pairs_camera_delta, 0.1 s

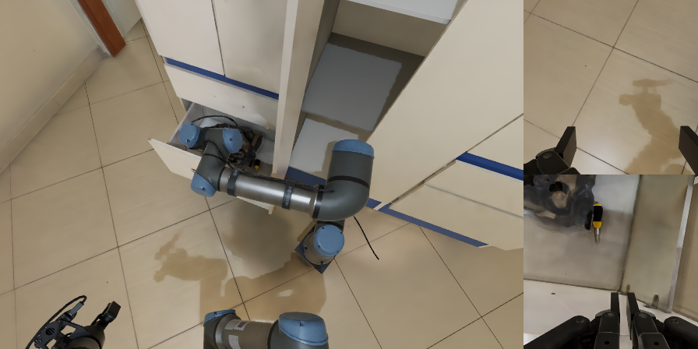R -106 -48 1078, 40 25 88, 91 1 -41, 9. L -462 408 723, -38 7 92, 65 -69 32, 88. Camera 1301, 0 -41 -91

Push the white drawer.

R: position x=-1 y=+10 z=+12 rotation rx=-0.3 ry=+0.2 rz=-0.1 grip=-8
